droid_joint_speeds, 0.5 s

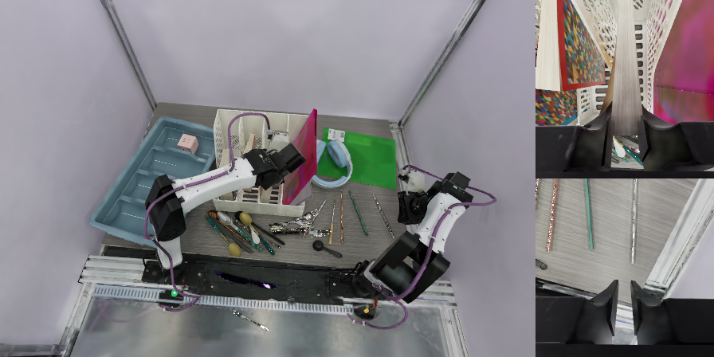R joints -40 73 60 -64 -20 -55, 199 -429 144, 39 13 -91, 30 -95 -1, 17. L joints -56 104 95 -52 -38 -42, 306 10 196, 71 4 -70, -3 -100 -8, 25. Camera -185 -2 978, 51 2 -86, 7 -100 2

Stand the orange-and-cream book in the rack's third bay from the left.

[0.00, 0.00, 0.00, 0.00, 0.00, 0.00, 0.80, 0.00, -0.02, -0.30, 0.29, 0.00, -0.01, 1.00]
